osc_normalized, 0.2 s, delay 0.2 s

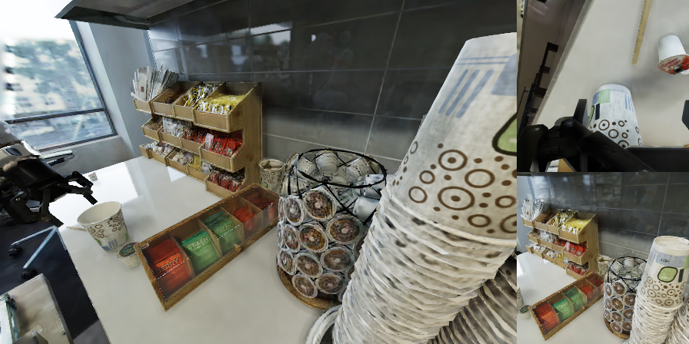R 281 152 81, 23 -50 -83, 91 41 1, 88. Camera 251 -486 414, 70 53 -47, 59 -81 -2

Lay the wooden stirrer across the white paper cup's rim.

[-0.012, 0.057, -0.023, 0.130, 0.052, 0.001, -1.00]
